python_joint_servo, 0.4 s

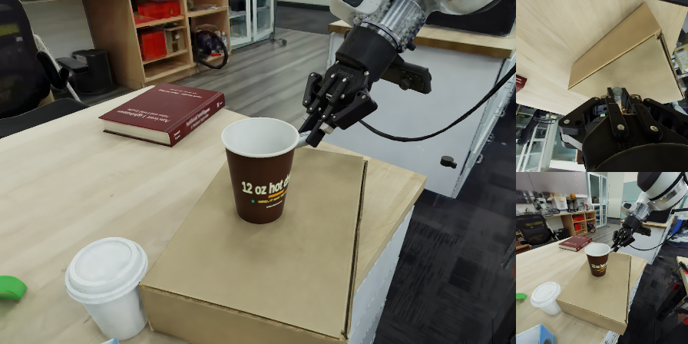R joints 18 1 -6 -138 72 150 -106, 547 165 128, 34 55 -76, -83 56 3, 20. Camera 393 626 381, 39 -74 -56, -89 -46 -1
arm.servo_j([0.307, 0.014, -0.112, -2.408, 1.263, 2.610, -1.850])
arm.gripper.move(0.020)

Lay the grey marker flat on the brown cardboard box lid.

arm.servo_j([0.310, 0.070, -0.110, -2.396, 1.342, 2.640, -1.947])
arm.gripper.move(0.000)
